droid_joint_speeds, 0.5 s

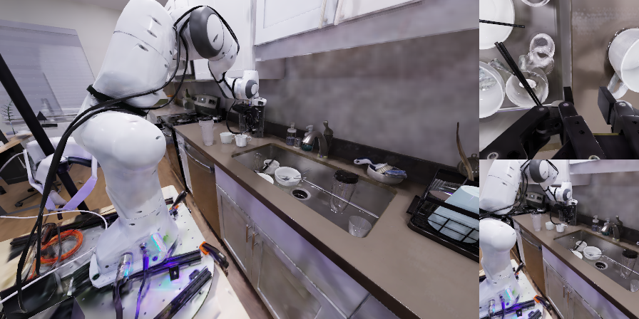R joints 21 32 5 -91 -3 131 31, 661 307 129, 11 7 -99, 7 99 8, 32. Camera 29 -416 412, 53 72 -45, 80 -60 -1

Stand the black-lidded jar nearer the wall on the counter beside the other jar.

[-0.19, -0.14, 0.00, -0.22, 0.02, 0.04, -0.32, 0.64]
